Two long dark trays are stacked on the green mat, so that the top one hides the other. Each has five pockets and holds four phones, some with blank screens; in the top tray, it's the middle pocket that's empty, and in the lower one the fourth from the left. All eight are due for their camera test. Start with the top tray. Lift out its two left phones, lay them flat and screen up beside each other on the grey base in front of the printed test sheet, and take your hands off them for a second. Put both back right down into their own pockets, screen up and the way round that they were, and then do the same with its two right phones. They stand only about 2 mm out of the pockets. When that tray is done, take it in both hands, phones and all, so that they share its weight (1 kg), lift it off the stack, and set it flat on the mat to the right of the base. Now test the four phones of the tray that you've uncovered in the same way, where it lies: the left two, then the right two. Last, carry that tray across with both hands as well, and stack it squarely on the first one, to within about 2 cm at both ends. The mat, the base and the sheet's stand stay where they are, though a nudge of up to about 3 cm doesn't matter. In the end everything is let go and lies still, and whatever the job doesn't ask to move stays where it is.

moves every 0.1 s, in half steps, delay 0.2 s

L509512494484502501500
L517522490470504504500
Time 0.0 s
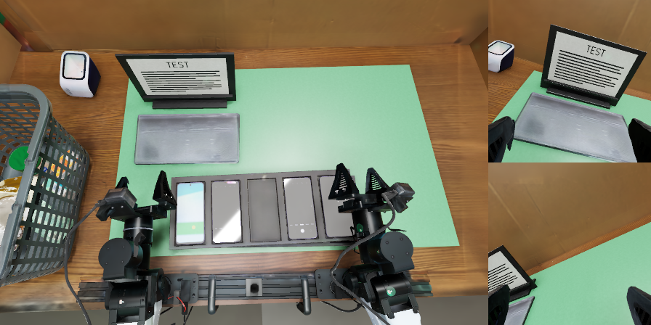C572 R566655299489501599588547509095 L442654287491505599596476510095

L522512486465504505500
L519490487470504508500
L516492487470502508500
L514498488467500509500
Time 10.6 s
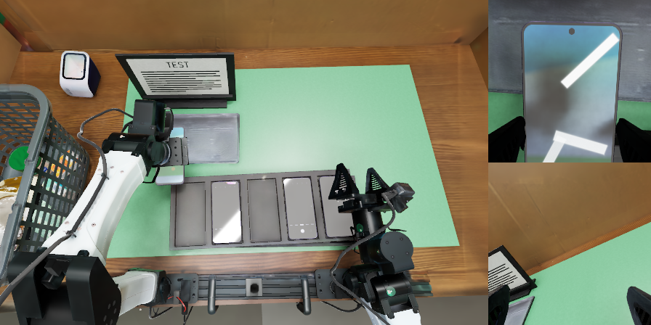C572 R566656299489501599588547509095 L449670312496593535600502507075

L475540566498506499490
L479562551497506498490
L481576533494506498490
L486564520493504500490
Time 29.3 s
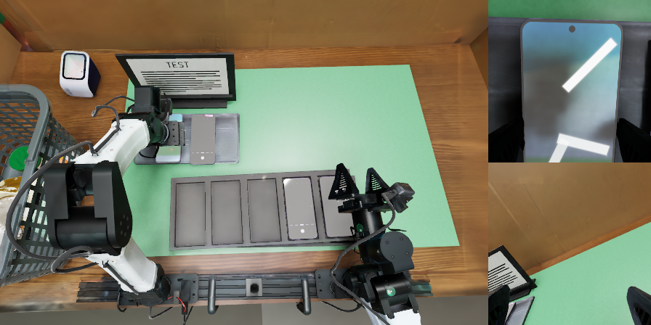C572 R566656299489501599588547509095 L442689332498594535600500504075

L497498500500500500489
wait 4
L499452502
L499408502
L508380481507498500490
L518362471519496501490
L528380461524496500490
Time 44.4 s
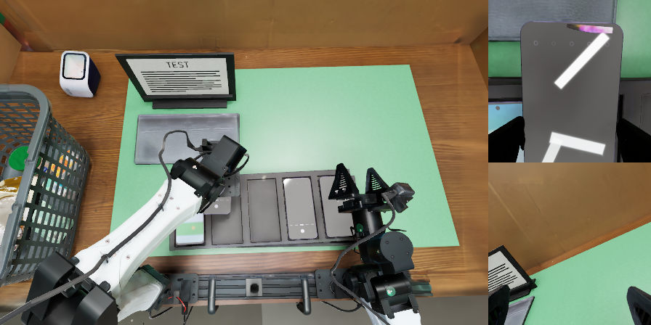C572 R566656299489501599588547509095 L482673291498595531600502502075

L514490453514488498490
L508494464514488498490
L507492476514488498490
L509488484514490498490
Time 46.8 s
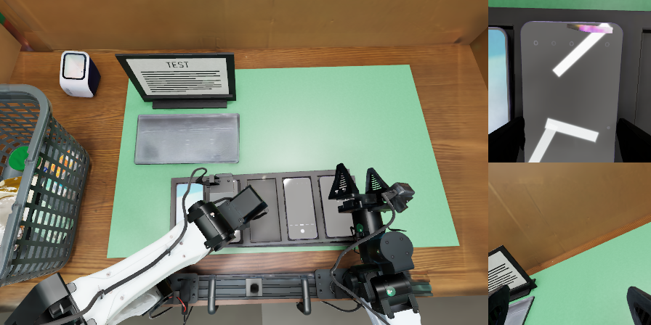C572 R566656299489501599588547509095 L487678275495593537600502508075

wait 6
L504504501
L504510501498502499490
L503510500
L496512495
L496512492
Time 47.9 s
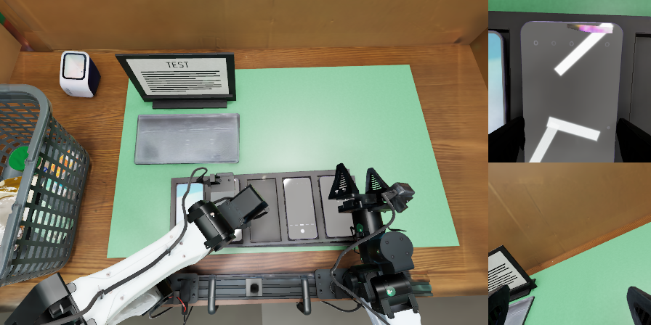C572 R566656299489501599588547509095 L488678276497592539600500508075

L496512492
L495512494
L495512494
L496512492
L496512492
L495510494
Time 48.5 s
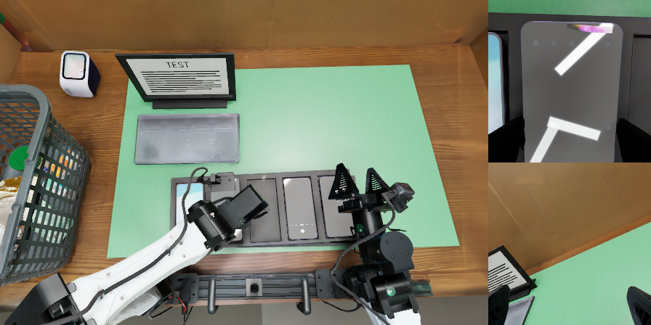C572 R566656299489501599588547509095 L488678276497592539600500507075

L496510495
L496508495
L497504498
hold
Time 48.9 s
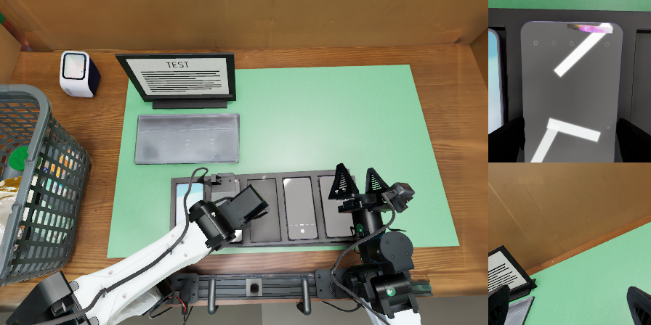C572 R566656299489501599588547509095 L488679275497593537600501507075

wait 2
L500502500
L500506500
L498510499
L498510499
L498512499
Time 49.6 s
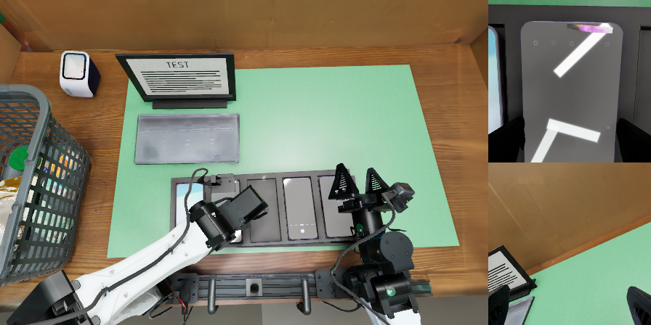C572 R566656299489501599588547509095 L487680275497593537600501506075

L500512500
L498512499
L498512499
L500508500500500500516
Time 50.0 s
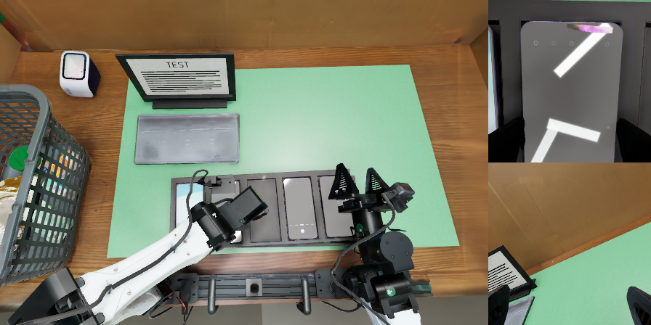C572 R566656299489501599588547509095 L487682275497593537600501506075

L498504499500500500516
L498502499500500500511
L497502498
L497502498
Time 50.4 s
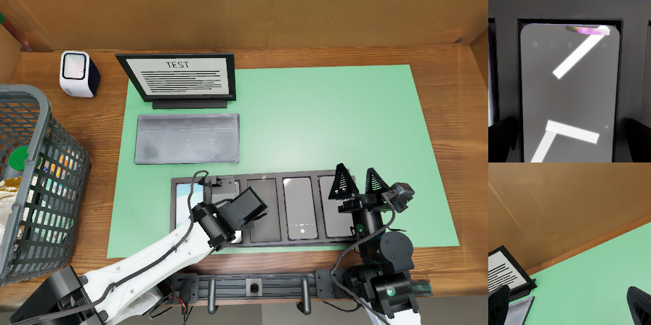C572 R566656299489501599588547509095 L488682275497593537600500506090

L497502498
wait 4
R510510497485496494493 L503488502
R517520493470492486493 L507474507502500497500
R518510488466486483500 L507452507
R506496487467478481500 L510430507502500497500
R499500487465472480500 L516420512506500495500
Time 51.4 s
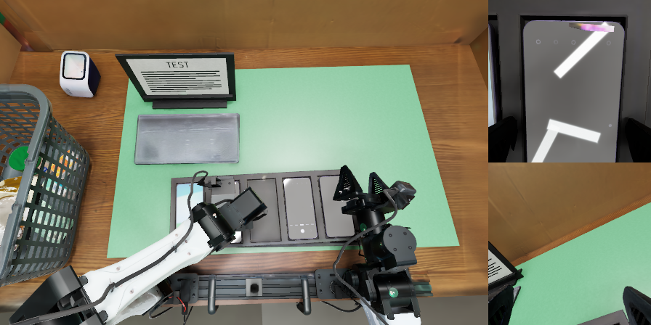C572 R571661298493516598590544499089 L486682274496593536600502506090

R499504487465470480500 L520424514506498492500
R498502489469470481500 L544446514505498493500
R496496492475470480500 L574464516505498493500
R496492495481474482500 L588478514503498495500
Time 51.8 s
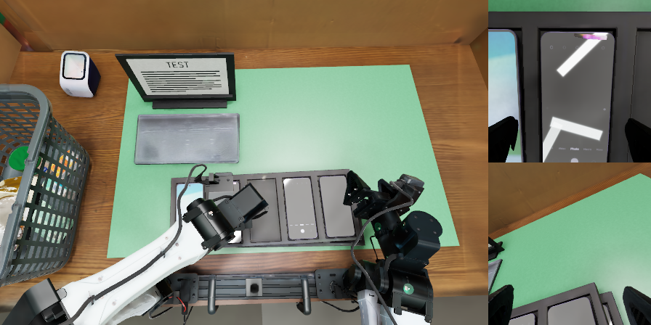C572 R576666293490542590593537493089 L486673274495593536600503506090

R502494497481476482500 L588488511502494497500
R508496496479480481500 L590486515504492498500
R512496496479482481500 L587486515505492496500
R514496498479484481500 L589486516505492496500
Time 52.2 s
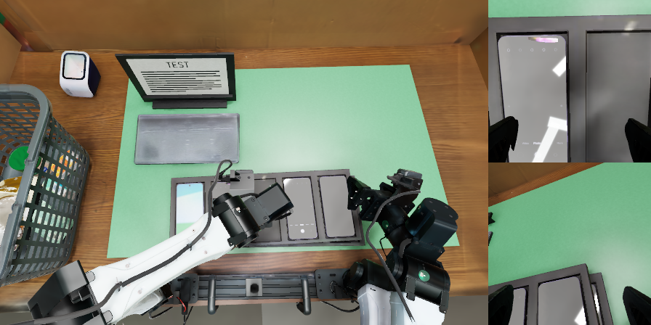C572 R578668290485558580595530496089 L499672275497594535600502503090

R518498498479484481500 L589486516504492498500
R521500498479486481500 L589488516504492498500
R527502497478488479500 L588490514504492498500
R530502496476488478500 L588490514504494498500
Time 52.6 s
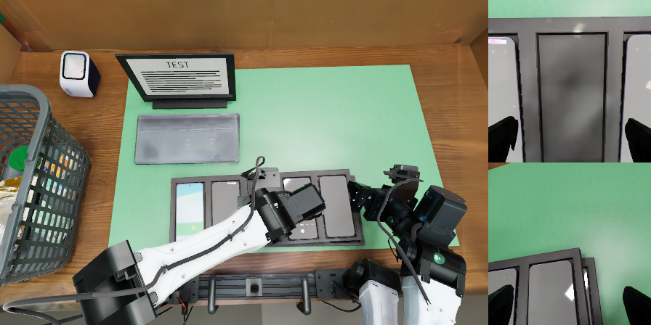C572 R580670288483571568597523500089 L513671276497594535600502504090

R531502498476490478500 L588490514505494496500
R530504499478490479500 L580502512504494498500
R528502498479492481500 L568512511506494499500
R526502499483492483500 L556518510504494501500
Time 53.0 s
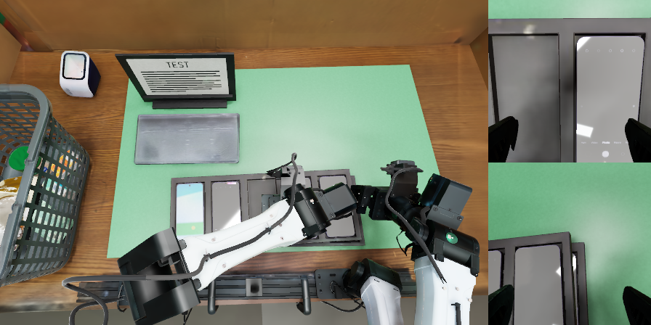C572 R583672286485583554599516502089 L527671277497594534600501505090

R522498501487492484500 L547516509504494501500
R517496500490494486500 L537510509506496499500
R516496502489494487500 L526510509506496499500
R514498500488494489500 L517512507
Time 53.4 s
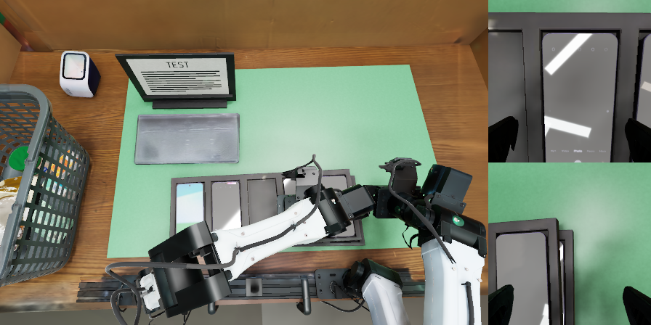C572 R587674284489589544599511503089 L535675278497594534600502505090

R513498502488492489500 L516514509504496498500
R512496501488492489500 L514516508
R510496503488492489500 L509520504
R510498503488492489500 L503526502
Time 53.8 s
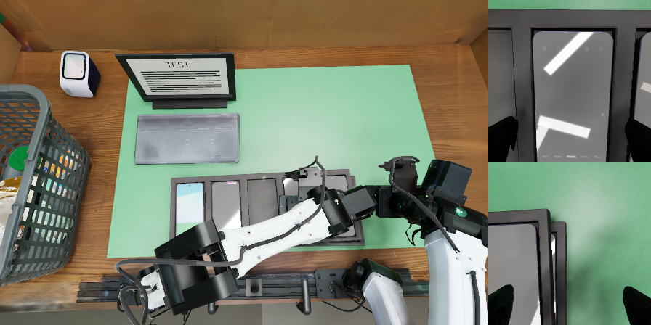C572 R589675283492593536600507504089 L537677278497594534600501506090

R509496504491494491500 L499526502
R508494506497494493500 L497522500501498506500
R505490506499496494500 L499518502501498506500
R504490505 L499516502
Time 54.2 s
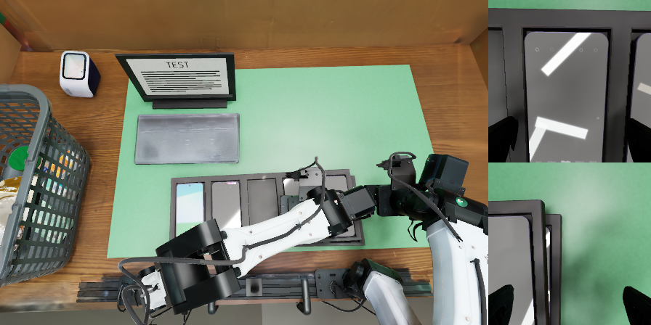C572 R590676282494595530600504506089 L537678279499594535600499506090

R503490507 L499516502
R501490506 L499514502
R499492504 L500510500
R499496502 L502504501
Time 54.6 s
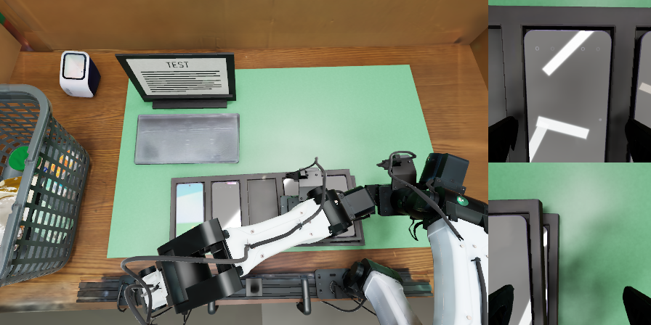C572 R591675283495595529600503506089 L537679279497594535600501506090

hold
hold
L503496502
L503496500
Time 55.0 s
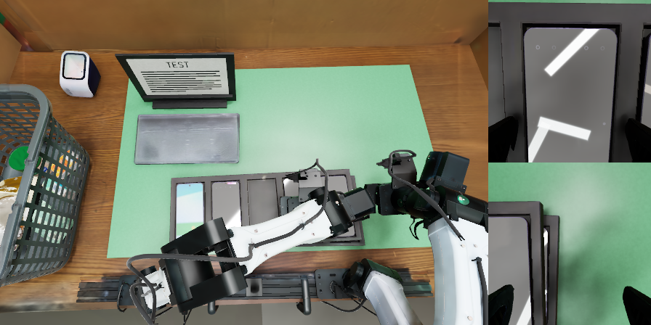C572 R591675283496595530600502507089 L537680279496594535600502507090

L503496500
L503496500
L503496502
L503496502
L503496502
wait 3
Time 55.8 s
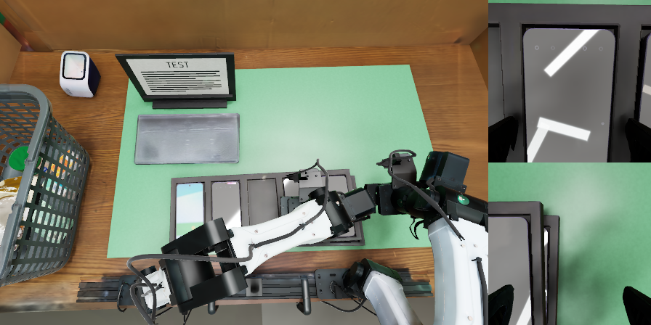C572 R591675283496595529600502508089 L537680279496593535600502507090

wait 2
L497516498
L492530497
L491536496
L481540492498498506500
L483532493498498506500
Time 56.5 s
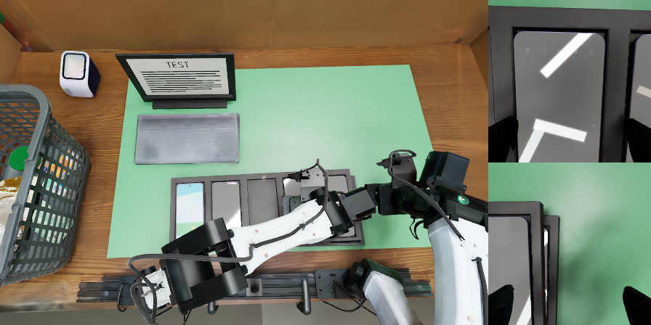C572 R591675283496595529600502508089 L539681279499593536600499507090

L483526493498498506500
L483526493498500506500
L483526493498500506500
L483526493498500506500
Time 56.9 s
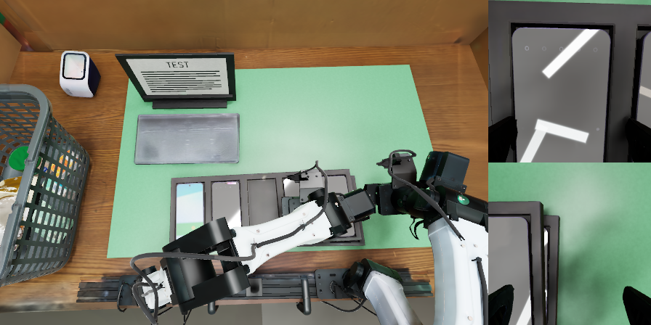C572 R591675283496595529600502508089 L539682279498593537600499507090

L483526493497498505500
L484526491494498505473
L485524490492500504473
L496522492493500500487
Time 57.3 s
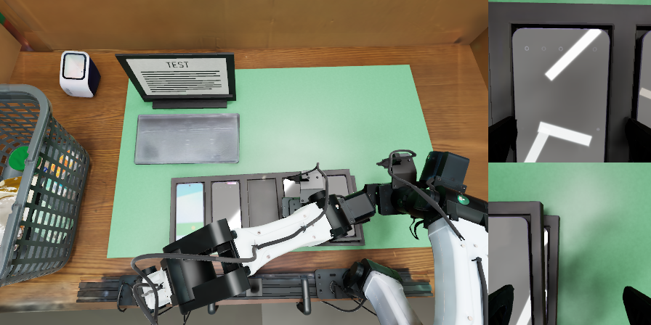C572 R591675283496595529600502508089 L538682279496592539600501506083

L495524489492498501500
L495522489492498501500
L495522489493498500500
L506500495493498495500
L518478498494500491500
L518470498494500491500
L516464499496498492500
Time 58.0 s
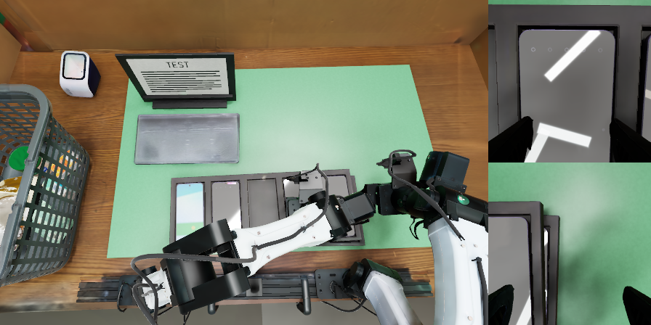C572 R591675283496595529600502508089 L538682279496592539600502506064

L505470496496498495500
L499472494495498497500
L495468494496500499500
L496462492
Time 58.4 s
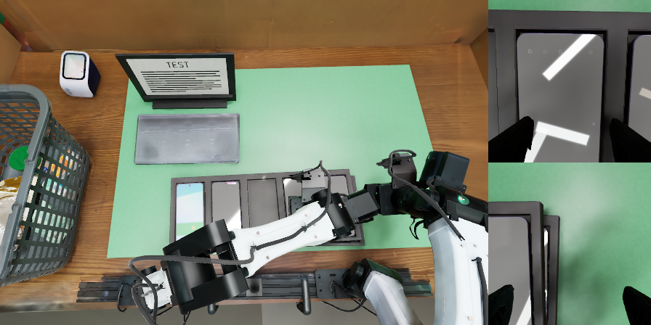C572 R591675283496595529600502508089 L539679279497592538600501506064

L503464495497500493500
L507468497499500492500
L508468499499500492500
L508468499499500492500
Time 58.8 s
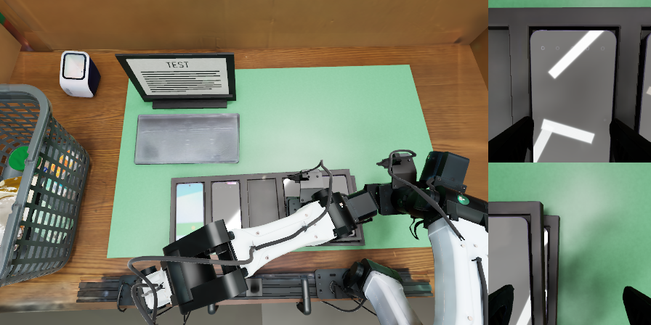C572 R591675283496595529600502508089 L537679278493593537600505506064

L510468500500498490500
L510470500500498490500
L507474500499500492500
L506476499499500492500
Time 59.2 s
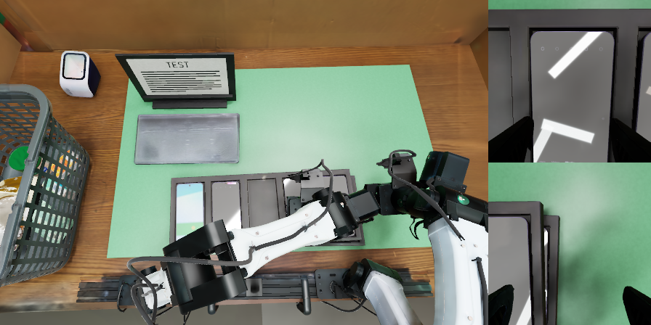C572 R591675283496595529600502508089 L537678278493593537600504506064

L503482500499500494500
L502490501
hold
hold
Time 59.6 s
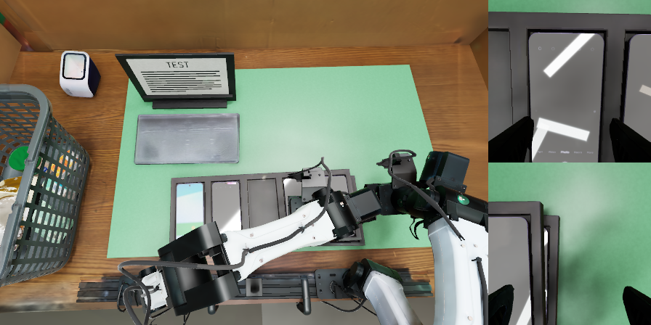C572 R591675283496595529600502508089 L538675278497593536600501506064

hold
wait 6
L496510502500500500526
L496518502500500500526
L493524500500500503513
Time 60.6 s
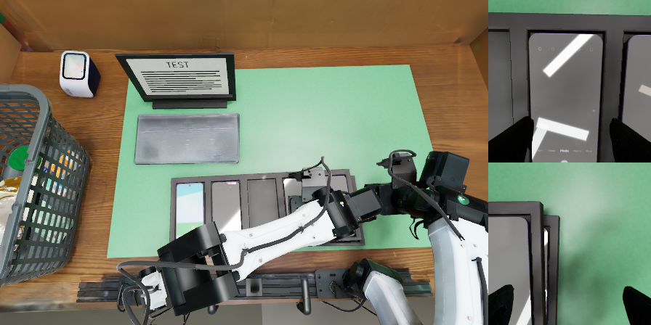C572 R591675283496595529600502508089 L538674278497593536600501507070

L490530497
L485536497
L483538496498500506500
L482538497498500506500
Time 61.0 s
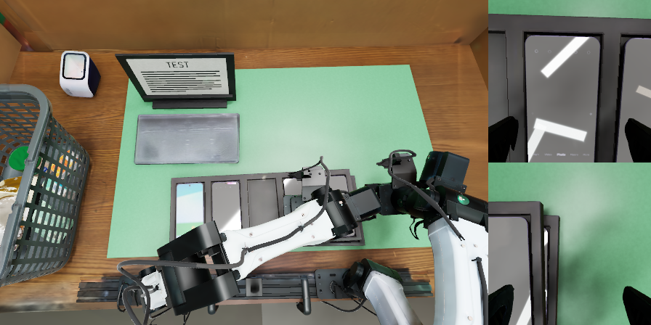C572 R591675283496595529600502508089 L539675279499593537600499507090

L483532496498500506500
L485528497498500506500
L486524495498500506500
L486524495498500506500
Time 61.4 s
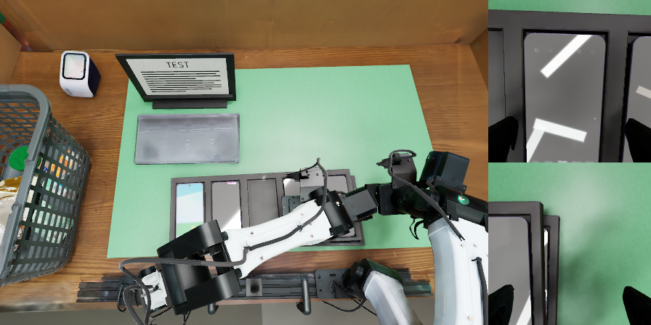C572 R591675283496595529600502508089 L538677279498593537600499507090

L486522495498500506500
L486522495498500506500
L491518496
L494514498
L497510500
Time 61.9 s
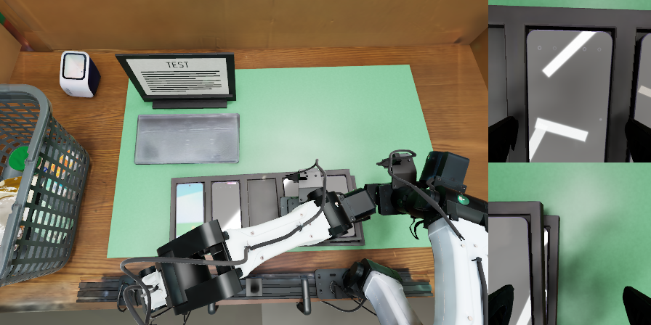C572 R591675283496595529600502508089 L537679278497593536600500507090

L497508500
L498506499
L500506500
L499506502
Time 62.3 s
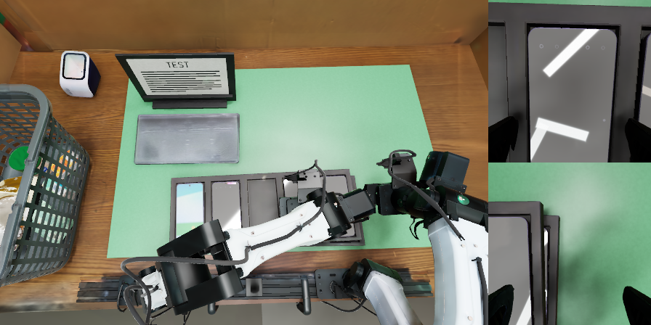C572 R591675283496595529600502508089 L537679278497593536600500507090

L500504500
L500502500
hold
hold
hold
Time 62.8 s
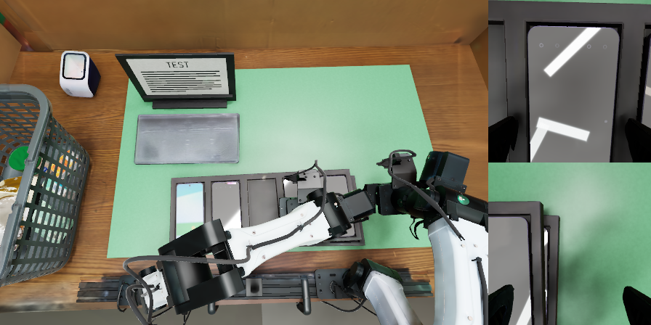C572 R591675283496595529600502508089 L537680278496593536600501507090

L497516500
L494532498500500503500
L492536497
L492532497
L494526498
L494526498
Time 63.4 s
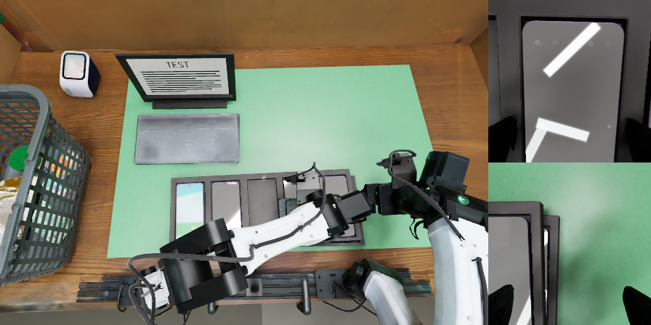C572 R591675283496595529600502508089 L537683278497593536600501507090

L494526498
L494526498
L494526498
L494526498
L494526498
L494526498
L494526498499500504473
L494526498499500504473
L493526495498500503487
L493524495498500503489
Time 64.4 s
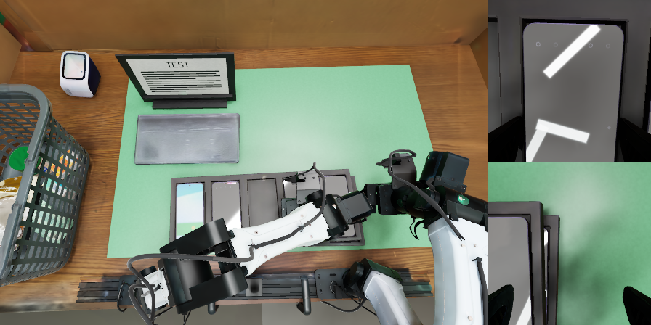C572 R591675283496595529600502508089 L537682278496593537600501507076

L493524495497500505489
L493522495497500505489
L507498500498500499490
L520476507501500496490
L520468507
L520462507502500494490
L515460503502500494490
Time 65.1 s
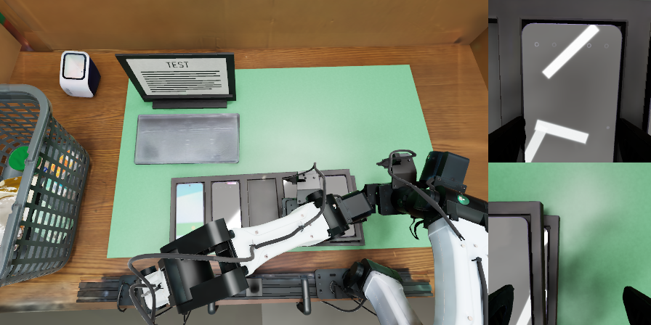C572 R591675283496595529600502508089 L537682278496593537600502507075

L510456503502500494490
L507450500501500496490
L506444499
L506446502
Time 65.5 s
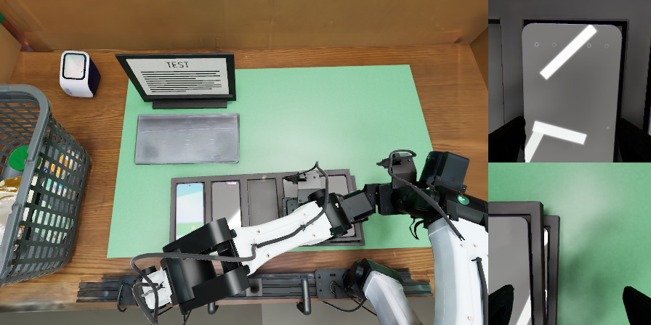C572 R591675283496595529600502508089 L537682278494593536600503507075

L508452503502500494490
L514452505504500491490
L515452506504500491490
L518454506504500488490
